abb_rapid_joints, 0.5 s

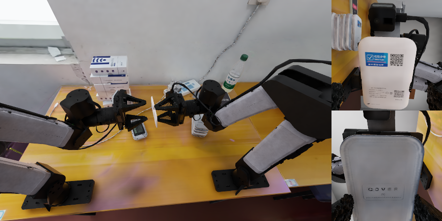R joints 30 94 25 69 -69 92, 196 -15 176, -15 99 -2, -3 -2 -100, 63. L joints -30 83 16 64 51 -89, 207 35 175, 15 -99 -3, 5 -2 100, 84. Camera -90 2 553, 62 -10 -78, -8 -99 6
T_ROB_R: MoveAbsJ [29.7,93.7,24.6,69.3,-69.0,92.3], vmax, fine, tool0;
T_ROB_R: g_MoveTo 62.5;
T_ROB_L: MoveAbsJ [-30.5,83.2,15.9,63.8,50.6,-89.2], vmax, fine, tool0;
T_ROB_L: g_MoveTo 84.4;

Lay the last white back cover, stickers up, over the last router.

T_ROB_R: MoveAbsJ [29.7,93.7,24.5,71.0,-69.0,92.8], vmax, fine, tool0;
T_ROB_R: g_MoveTo 56.3;
T_ROB_L: MoveAbsJ [-30.6,83.2,16.3,65.8,50.3,-89.6], vmax, fine, tool0;
T_ROB_L: g_MoveTo 84.5;
